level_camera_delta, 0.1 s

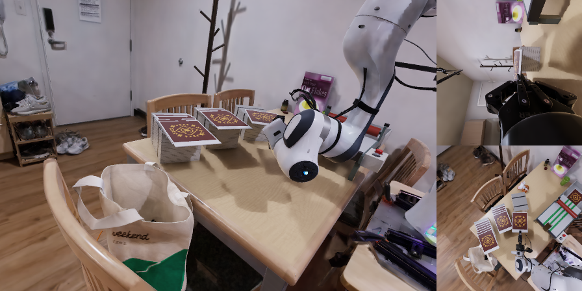R 248 272 819, -1 3 100, 1 100 -3, 4. Camera 439, 7 42 90, 99 -15 0

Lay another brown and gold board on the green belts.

R553483504501516499496
